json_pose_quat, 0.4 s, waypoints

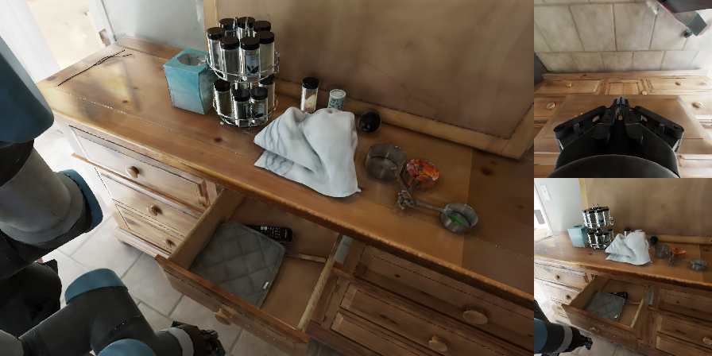R 305 -194 -185, 39 26 -88, -56 83 -1, 1. Camera 315 -437 534, 32 61 -73, 89 -46 0
{"arm": {"position": [0.305, -0.194, -0.185], "rotation": [0.233, -0.285, 0.927, 0.068], "gripper": 0.001}}

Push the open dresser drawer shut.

{"arm": {"position": [0.314, -0.185, -0.186], "rotation": [0.233, -0.284, 0.927, 0.071], "gripper": 0.000}}
